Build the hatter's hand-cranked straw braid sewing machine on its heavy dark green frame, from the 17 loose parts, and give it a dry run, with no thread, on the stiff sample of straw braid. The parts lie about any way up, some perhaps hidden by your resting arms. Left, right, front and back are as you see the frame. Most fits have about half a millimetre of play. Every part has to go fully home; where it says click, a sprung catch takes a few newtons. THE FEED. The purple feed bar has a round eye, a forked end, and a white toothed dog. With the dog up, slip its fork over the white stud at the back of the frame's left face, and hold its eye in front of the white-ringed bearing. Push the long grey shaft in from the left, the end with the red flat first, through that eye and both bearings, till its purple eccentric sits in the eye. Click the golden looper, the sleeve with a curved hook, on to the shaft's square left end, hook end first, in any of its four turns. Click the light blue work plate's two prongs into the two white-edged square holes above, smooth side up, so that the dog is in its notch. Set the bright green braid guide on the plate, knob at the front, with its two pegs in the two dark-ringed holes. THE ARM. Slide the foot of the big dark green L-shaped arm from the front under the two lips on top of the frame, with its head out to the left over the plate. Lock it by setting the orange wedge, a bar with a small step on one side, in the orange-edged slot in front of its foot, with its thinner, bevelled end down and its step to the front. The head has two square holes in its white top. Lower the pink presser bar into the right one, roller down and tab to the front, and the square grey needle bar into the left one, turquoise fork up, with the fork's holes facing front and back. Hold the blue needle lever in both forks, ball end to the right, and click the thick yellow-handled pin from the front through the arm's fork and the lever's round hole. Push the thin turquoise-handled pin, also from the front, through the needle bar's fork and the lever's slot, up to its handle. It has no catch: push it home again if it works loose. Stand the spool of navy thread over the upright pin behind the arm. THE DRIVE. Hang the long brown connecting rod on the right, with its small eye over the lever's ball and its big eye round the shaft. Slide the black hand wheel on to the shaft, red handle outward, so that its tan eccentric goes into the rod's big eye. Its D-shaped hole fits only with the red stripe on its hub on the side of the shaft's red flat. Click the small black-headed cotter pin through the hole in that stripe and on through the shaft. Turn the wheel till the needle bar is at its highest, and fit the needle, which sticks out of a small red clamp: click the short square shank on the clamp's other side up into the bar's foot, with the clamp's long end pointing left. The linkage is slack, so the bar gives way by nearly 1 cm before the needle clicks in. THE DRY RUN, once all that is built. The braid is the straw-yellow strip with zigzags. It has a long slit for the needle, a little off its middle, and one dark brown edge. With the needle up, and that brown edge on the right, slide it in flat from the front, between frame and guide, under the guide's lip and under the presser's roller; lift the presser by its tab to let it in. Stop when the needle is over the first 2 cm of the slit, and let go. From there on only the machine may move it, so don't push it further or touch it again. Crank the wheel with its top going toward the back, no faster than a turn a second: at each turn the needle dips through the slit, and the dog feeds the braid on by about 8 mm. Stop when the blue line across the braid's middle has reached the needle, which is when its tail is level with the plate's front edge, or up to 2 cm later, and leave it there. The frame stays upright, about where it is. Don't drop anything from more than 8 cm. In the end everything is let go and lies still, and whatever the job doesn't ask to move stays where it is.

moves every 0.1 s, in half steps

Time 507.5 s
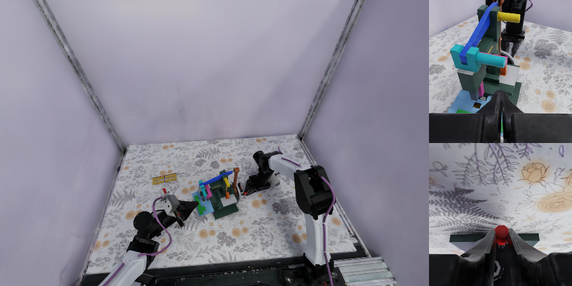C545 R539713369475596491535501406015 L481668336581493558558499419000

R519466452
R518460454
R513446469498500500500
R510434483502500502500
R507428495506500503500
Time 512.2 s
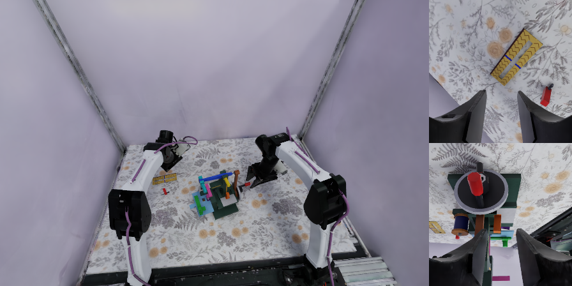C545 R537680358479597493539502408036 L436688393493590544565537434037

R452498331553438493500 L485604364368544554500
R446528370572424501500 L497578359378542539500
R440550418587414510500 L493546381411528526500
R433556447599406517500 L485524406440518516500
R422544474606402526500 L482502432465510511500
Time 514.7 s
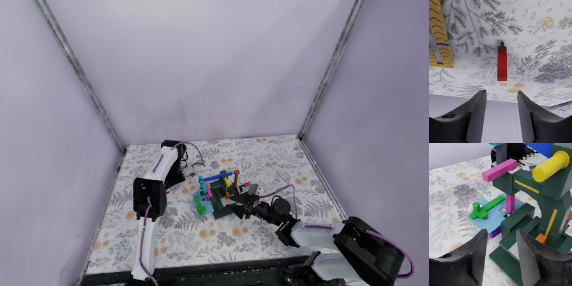C545 R511675341409493541541500591036 L435702374477596488545500411037

R504492498508500503500 L502498504
R502492502
R500496500 L502504502
L502504500
R500506500 L502504500
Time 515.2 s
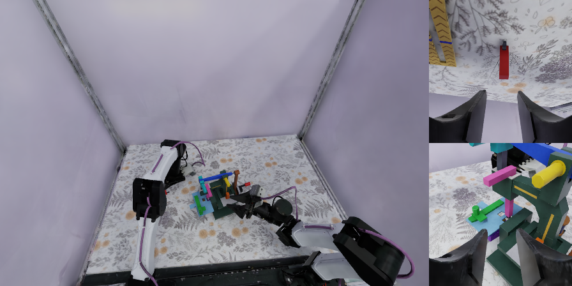C545 R512673341409490540541497591036 L435702374477597489545501411037

R500506500 L502504500
R500506500
R500504500
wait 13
L500504498
L498504498
L496522496
L495538493
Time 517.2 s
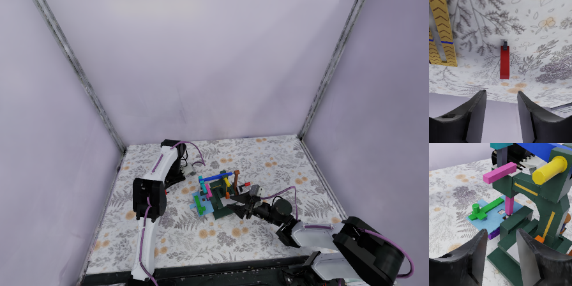C545 R512674341409491540541498591036 L435702374477597489545501410037

L495538493498502500500
L493538491
L492528499
L492528497
L490520499
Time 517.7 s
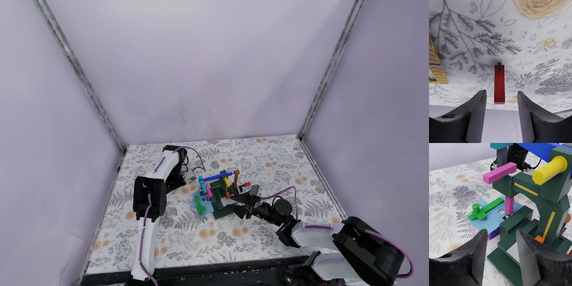C545 R512674341409491540541498591036 L435711373476596487544498410037

L490514501
L490506501
L490504499
L488506497
L488508495
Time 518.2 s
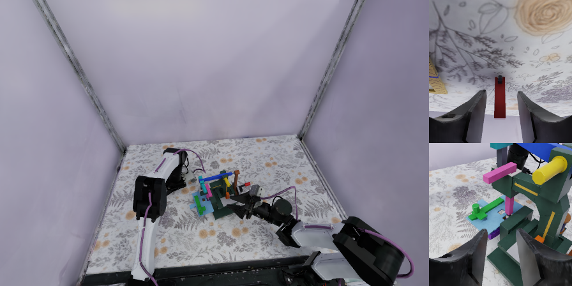C545 R512674341409491540541498591036 L435715373477596487544499410037

L488502497
L490494499
L490490499
L490488497
L490488495
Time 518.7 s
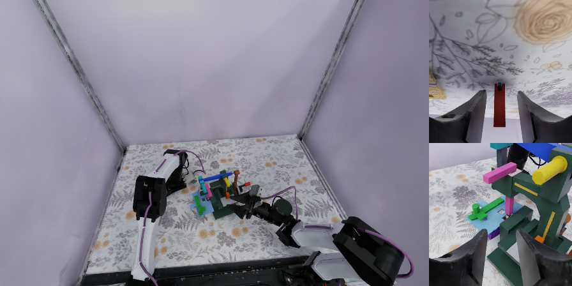C545 R512674341409491540541498591036 L435716373477596487543499410037

L490486497
L492482501
L494484503
L496492502
hold
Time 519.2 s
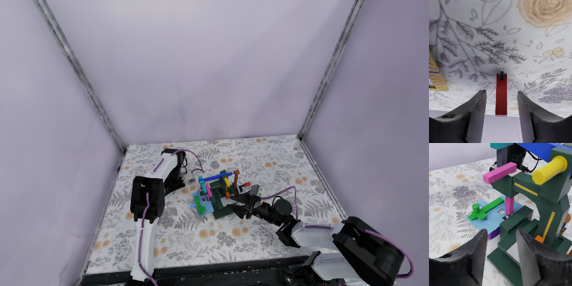C545 R512674341409491540541498591036 L433714373477597490543501410037

L500506498
L500506498
L500506498
L500504498
L500504498
L500504498
L500504498
L500504498
L500504498
L500504500
L500504500
L500504500
L500504500
L500504498
L500504500
L500504500
L500504500498500500462
L500504500498500500462
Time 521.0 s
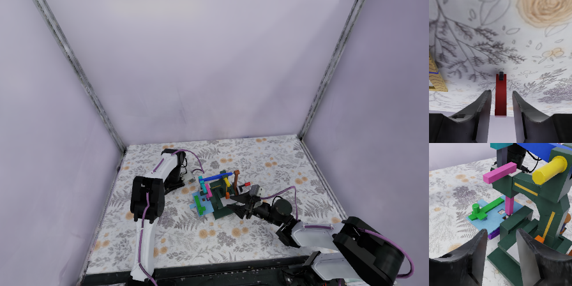C545 R512674341409491540541498591036 L433714373477597490543501410018

L500504500498500500475
L500502500498500500489
L500502500498500500489
L500502500498500500489
hold
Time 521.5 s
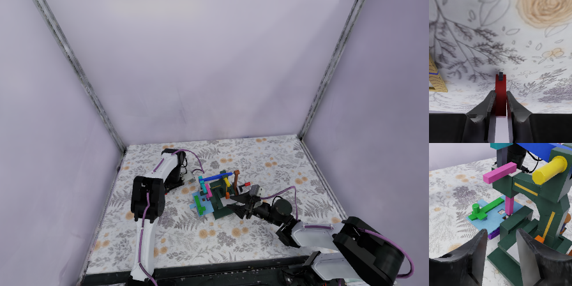C545 R512674341409491540541498591036 L433714373477597489543500410011

hold
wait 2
L500490500
L500480500
L504458496503498492490
L511438495506496484490
